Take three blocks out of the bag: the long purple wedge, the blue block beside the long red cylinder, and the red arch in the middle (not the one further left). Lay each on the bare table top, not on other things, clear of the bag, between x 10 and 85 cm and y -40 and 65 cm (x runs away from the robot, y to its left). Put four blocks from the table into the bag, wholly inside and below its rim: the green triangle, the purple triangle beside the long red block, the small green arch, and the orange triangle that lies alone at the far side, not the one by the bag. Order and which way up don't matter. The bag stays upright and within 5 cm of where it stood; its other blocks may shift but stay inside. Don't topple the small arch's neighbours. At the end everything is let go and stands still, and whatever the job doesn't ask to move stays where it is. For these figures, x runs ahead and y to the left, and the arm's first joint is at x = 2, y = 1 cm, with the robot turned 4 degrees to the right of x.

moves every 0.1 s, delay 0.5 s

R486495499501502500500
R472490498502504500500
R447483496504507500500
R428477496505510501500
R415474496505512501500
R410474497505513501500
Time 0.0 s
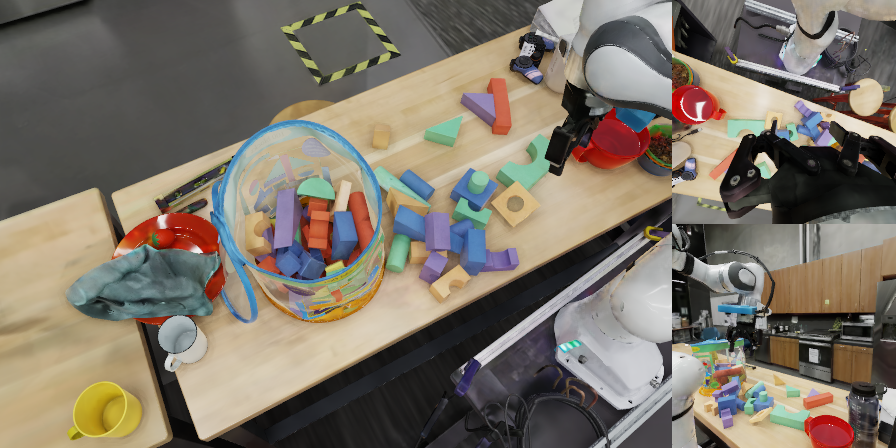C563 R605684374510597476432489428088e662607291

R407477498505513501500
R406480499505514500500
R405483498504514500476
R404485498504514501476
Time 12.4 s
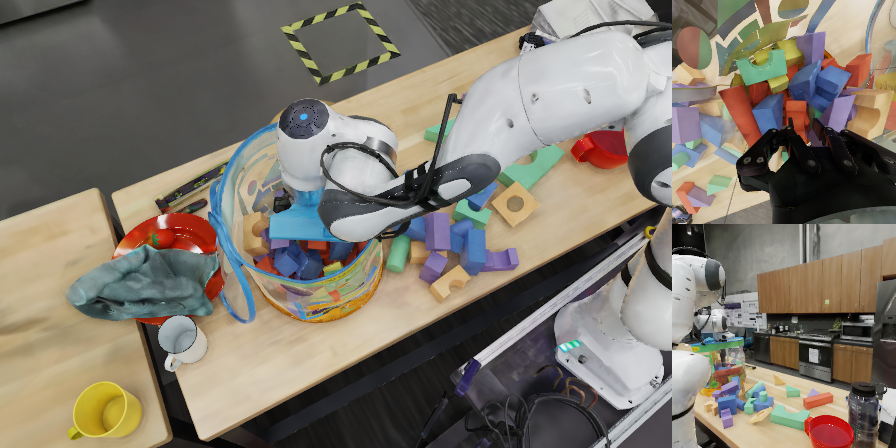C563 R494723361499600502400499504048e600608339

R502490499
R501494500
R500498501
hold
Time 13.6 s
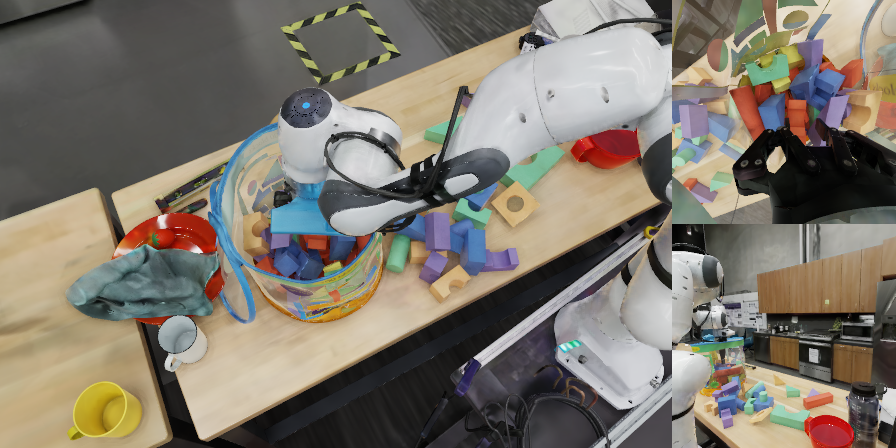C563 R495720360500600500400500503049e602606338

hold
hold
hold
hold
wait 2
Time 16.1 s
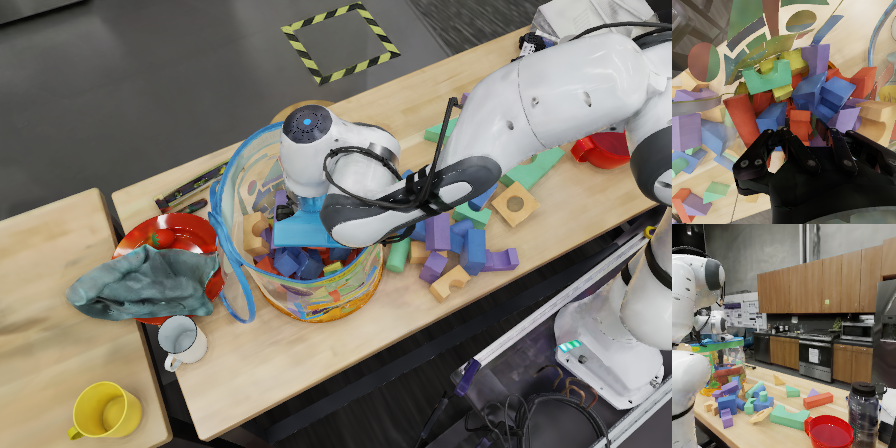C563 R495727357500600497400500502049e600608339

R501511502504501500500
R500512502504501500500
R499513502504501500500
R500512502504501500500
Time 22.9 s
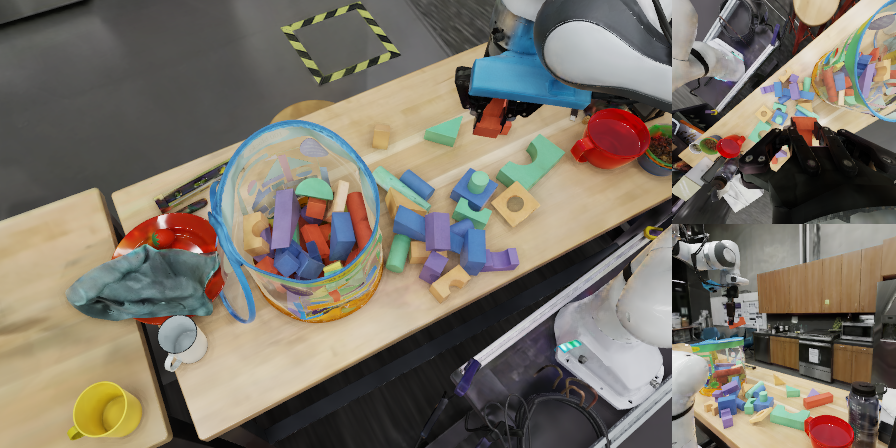C563 R569658373499600493402501519032e657603298

R560567512497503504490
R557570512497503504490
R551573513498503503490
R547576513498503503490
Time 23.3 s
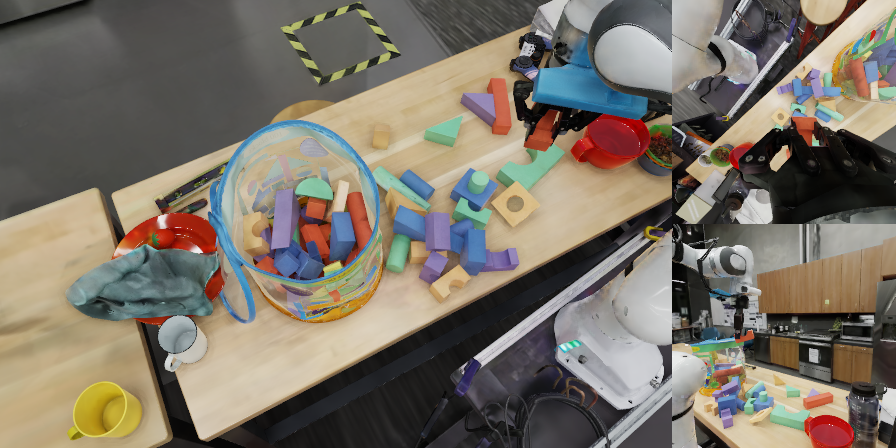C563 R593673376498599486403502525032e664608290

R542579513497502502490
R538583513497502502490
R533584514496502502490
R529586513496502501490
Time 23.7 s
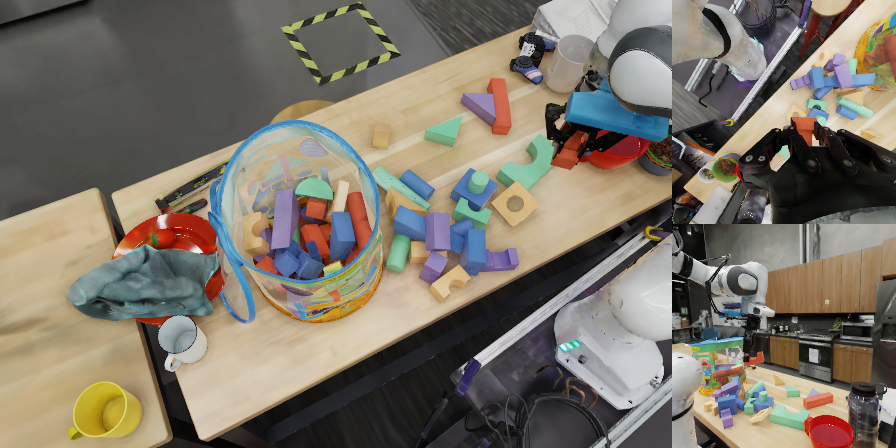C563 R611694381495598483405501531032e665610286

R524580512496501500490
R520575511496501499490
R516563510497500498490
R510553508497500499490
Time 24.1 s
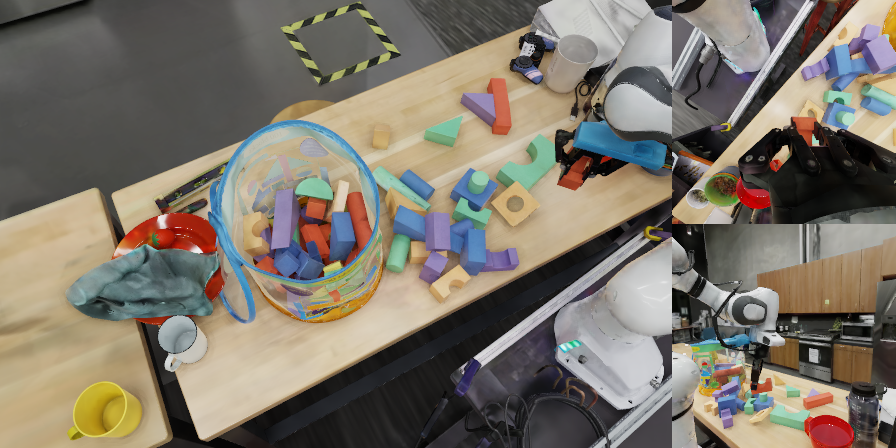C563 R621717383491598482406498535032e661607291

R506540508
R504530508
R504518508
R504509509
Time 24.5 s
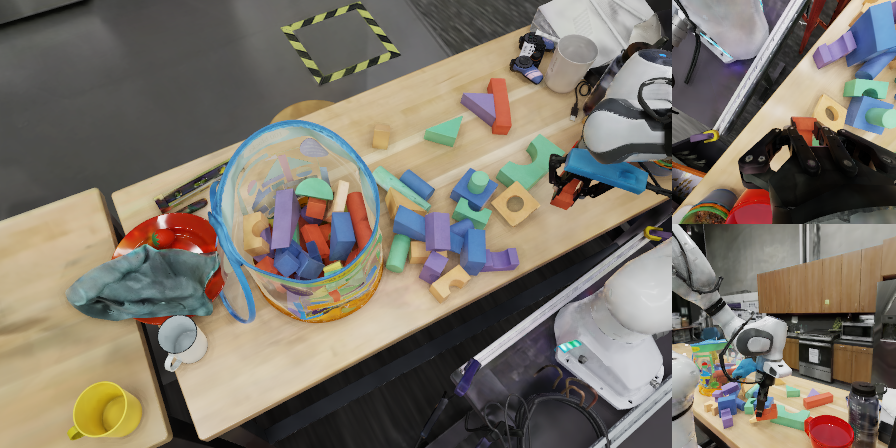C563 R626739385491597480407499538032e654600308

R503503510
R502500511
R502500511
R502501509
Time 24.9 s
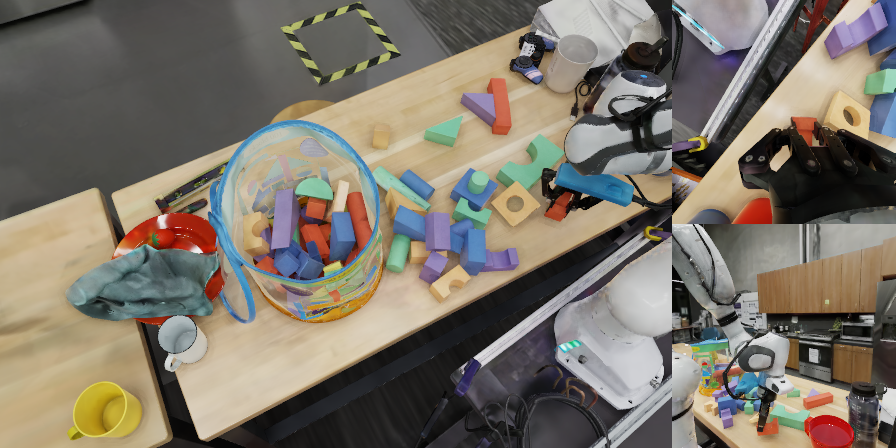C563 R626749384492597478407501538032e648597322

R502502505
R502502502
hold
hold
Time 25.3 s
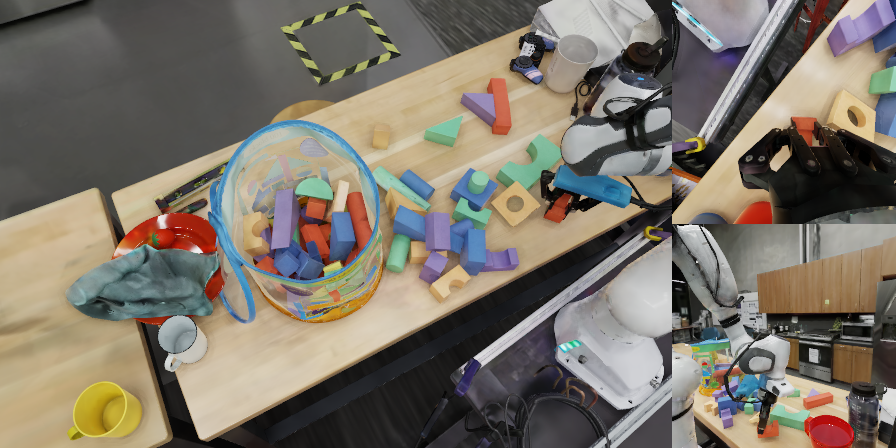C563 R627750386491597478407500538032e646597324

hold
hold
hold
hold
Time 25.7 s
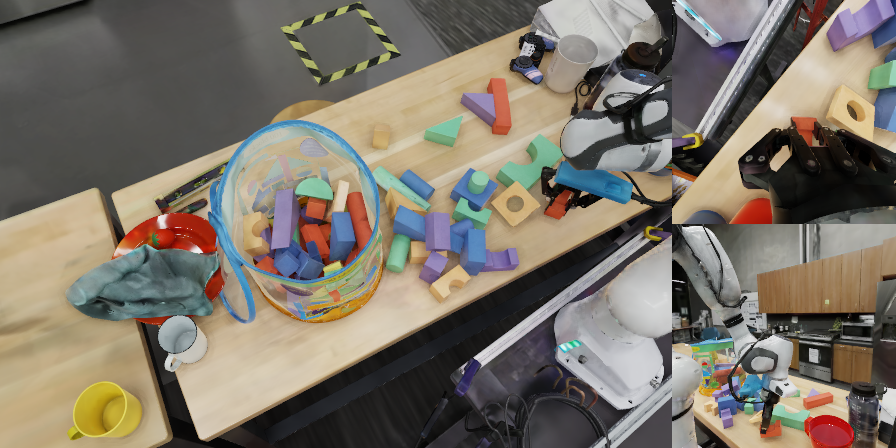C563 R627750387491597478407500537032e646597326

hold
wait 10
R500500498
hold
hold
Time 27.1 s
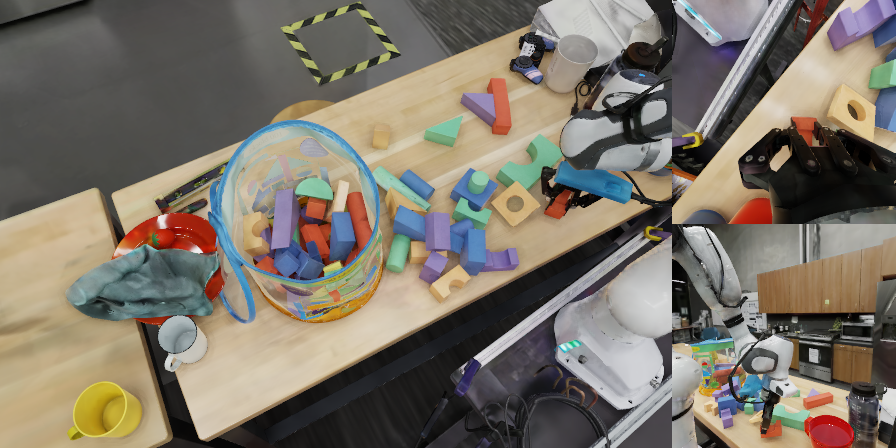C563 R627750387491597478407500537032e646597326

hold
R500500500500500500521
R500500500500500500521
R500500500500500500521
R500500500500500500514
R500500500500500500505
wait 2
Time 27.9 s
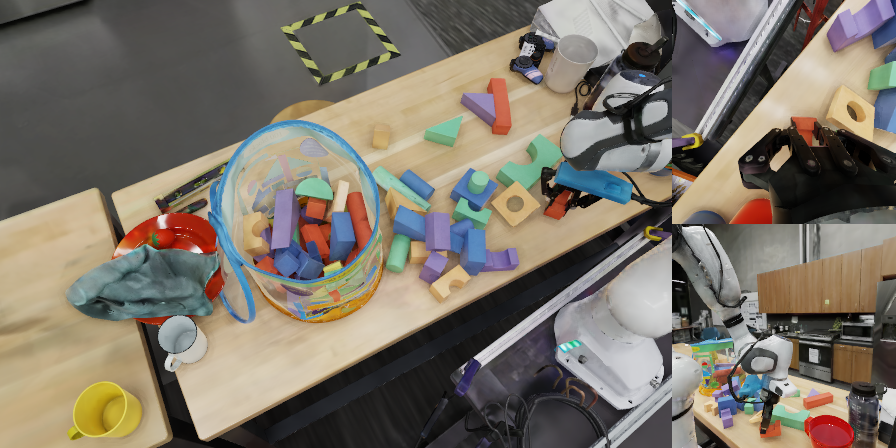C563 R627750387491597478407500537038e646597326

hold
hold
hold
hold
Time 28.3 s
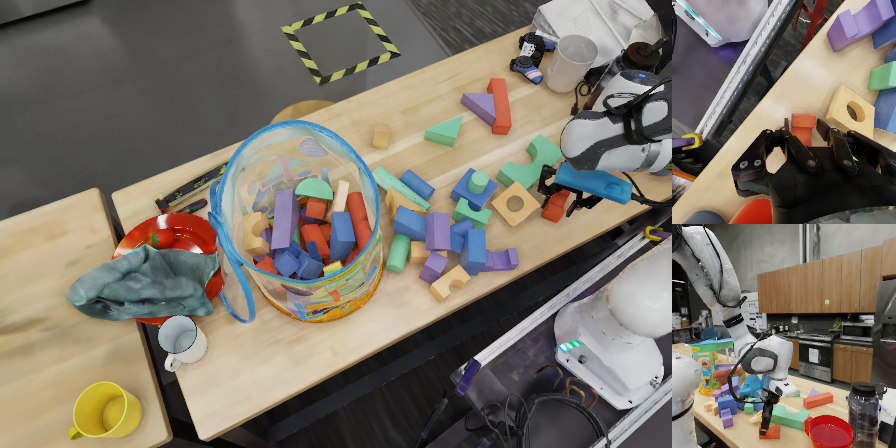C563 R627750387491597478407500537053e646597325

hold
R501485502
R502470503
R501445506501501499500
R500424510504502497500
R484414512507503496536
R471413511509503494536
R450427505510504493534
R436442501511504491524
R422465495510505492515
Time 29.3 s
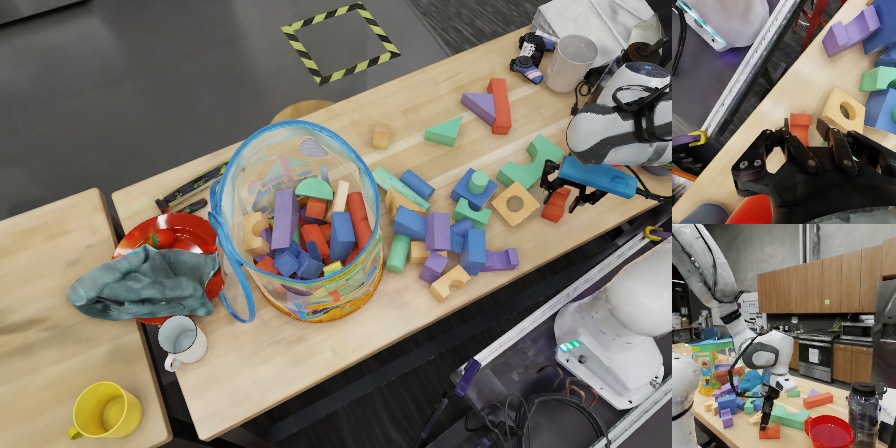C563 R626741388490597478407499537053e650599316

R413482491509505492506
R416505488507505493500
R421522488507504494500
R441543490505504495500
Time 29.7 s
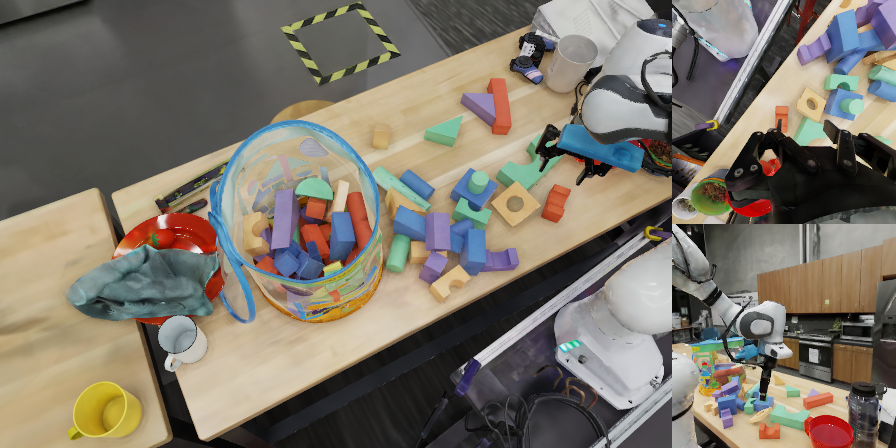C563 R614718391493599489408498540082e656602298

R458559491504504495500
R476569494501503496500
R487572496500502497500
R492562498499501497500
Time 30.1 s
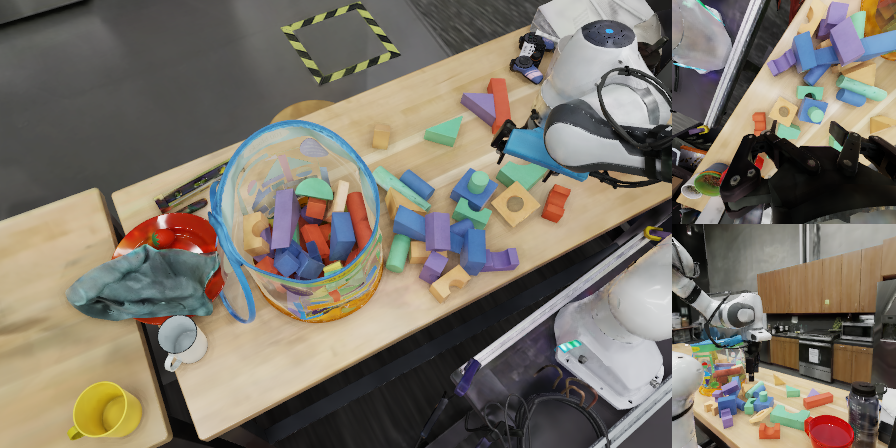C563 R590714387498600501410498543088e655603297

R495552500
R496534502
R496520503
R496510503
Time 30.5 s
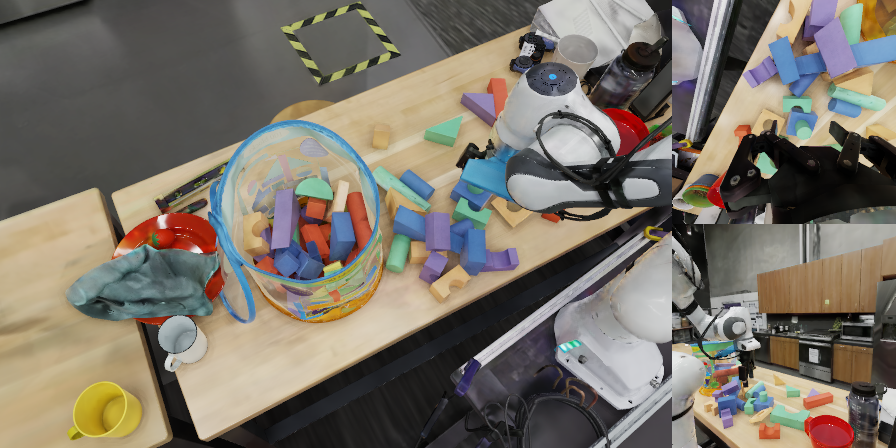C563 R581729384500600506411497545088e646599307

R496505503
R495503503
R496503503
R496503503
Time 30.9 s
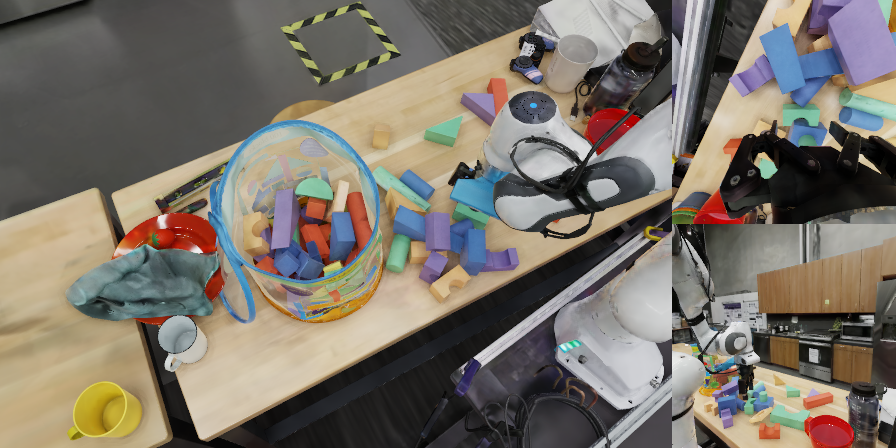C563 R581741383501600504411499546088e637597316

R497503502
R498503502
R499502501
hold
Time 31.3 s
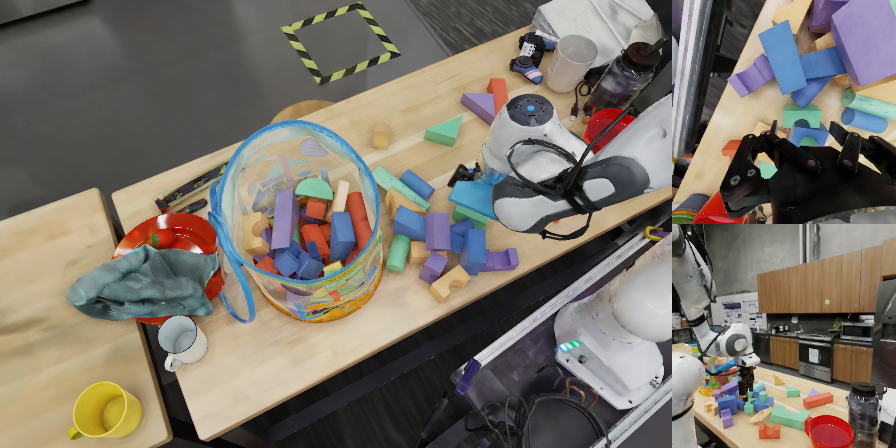C563 R581742383502600505411499546088e636597318

hold
hold
hold
hold
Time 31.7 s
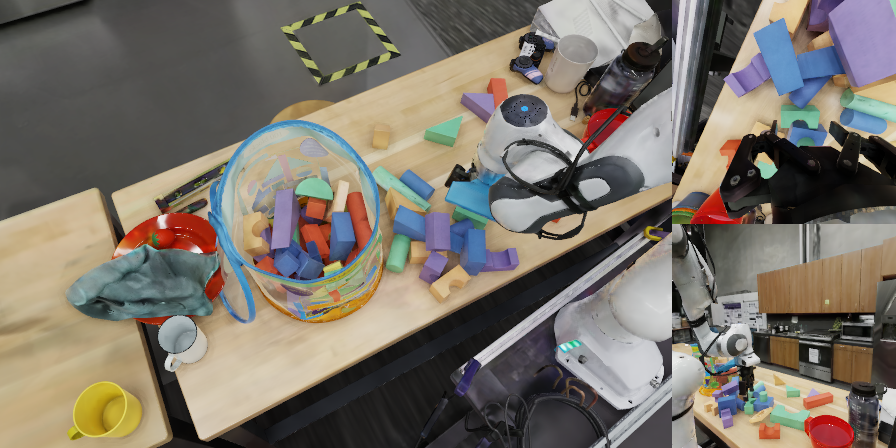C563 R580742384503600505411500545088e634597319

hold
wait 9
R502501498
R502501498
R502504498
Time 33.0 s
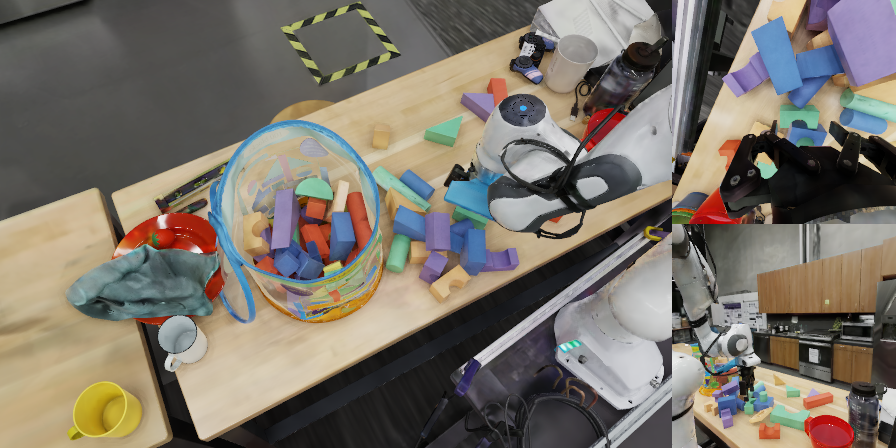C563 R580742384503600505411500546088e634597320

R501506499
R500509500
R500511501
R499513501
R499515501
R499514502
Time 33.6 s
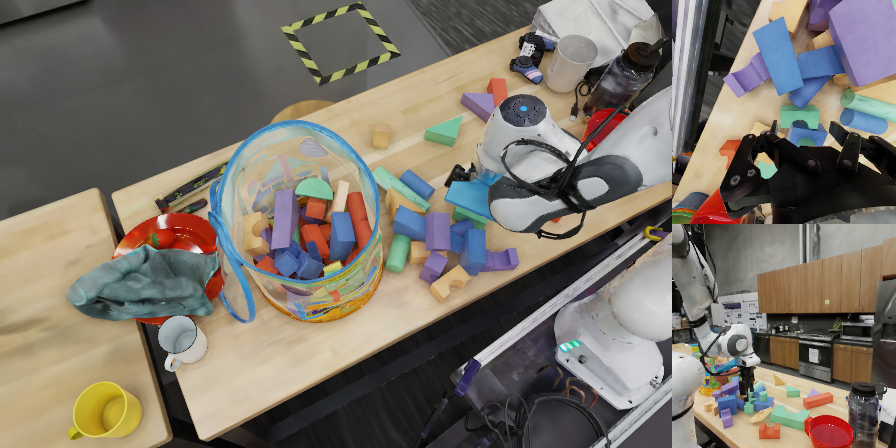C563 R580743384503600505411500546088e634597320

R499514502
R499515502
R498515502
R498516502
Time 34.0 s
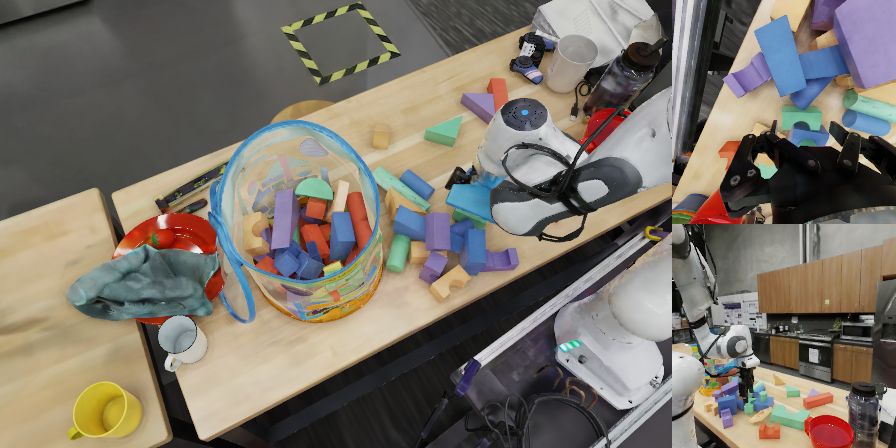C563 R580744383503600506411500545088e633597321

R498516502
R498516502
R498516502
R498514502
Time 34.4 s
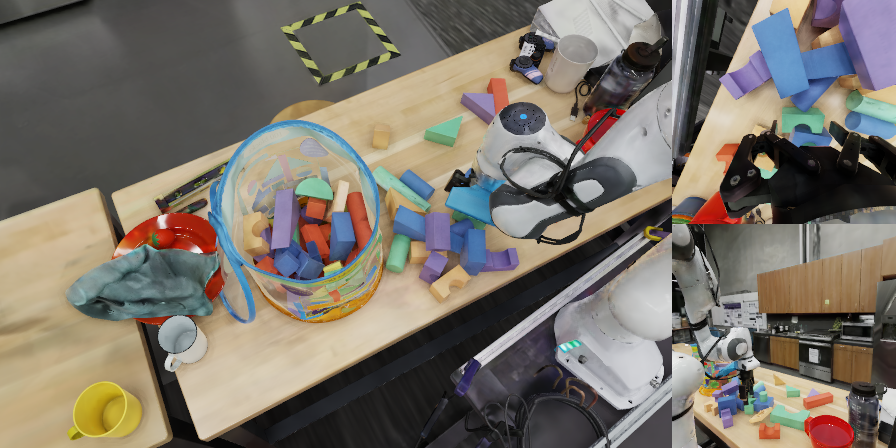C563 R581747383503600506411500545088e631597323

R498511502
R498509502
R497507503499500500460
R497505503499500501460
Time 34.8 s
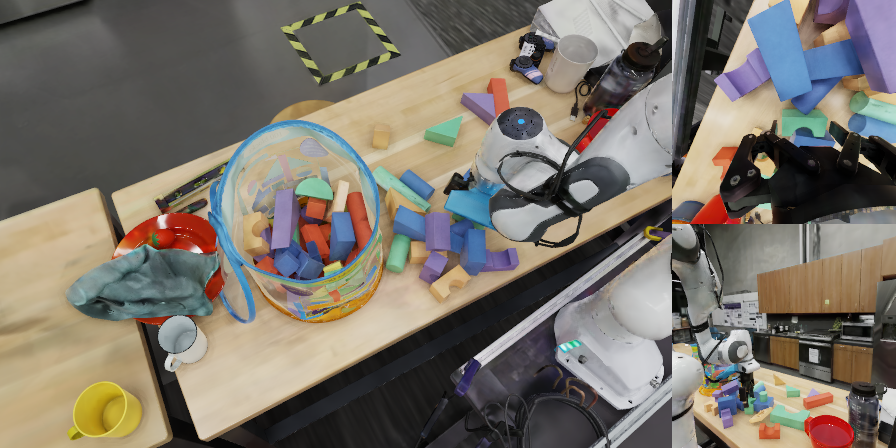C563 R581750383503600506411500545088e629597326

R497505503499500501460
R497505503499500500460
R498505502499500500460
R498504502499500500460
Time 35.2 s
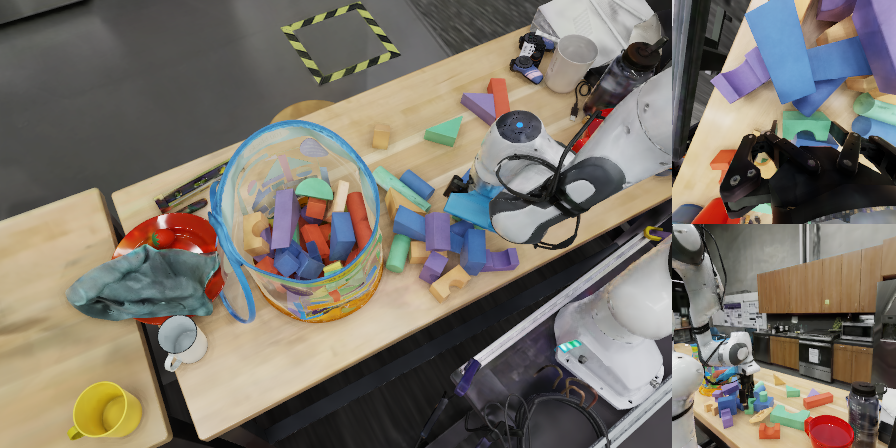C563 R581751383503600505411500545086e628597328

R498503502500500500460
R500500500
hold
hold
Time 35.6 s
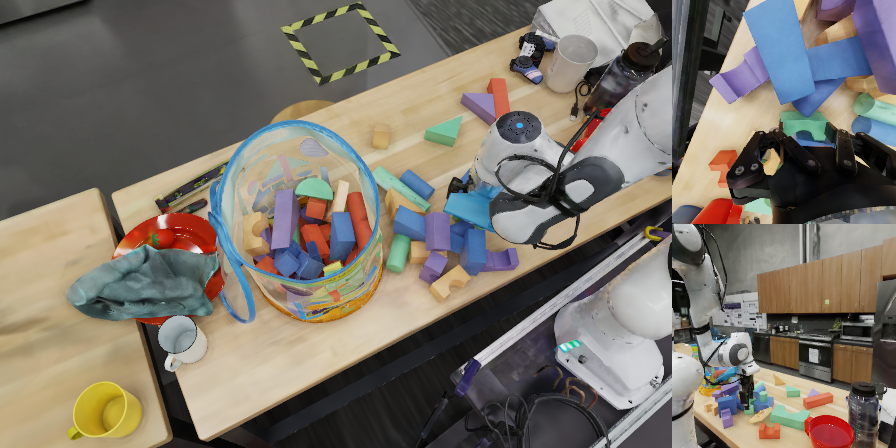C563 R581752383503600505411500545069e628597328

hold
R500489500
R500477500
R500453500
R500431499
R496411499
R493399498
R487396497499496502490
R482397497497495502490
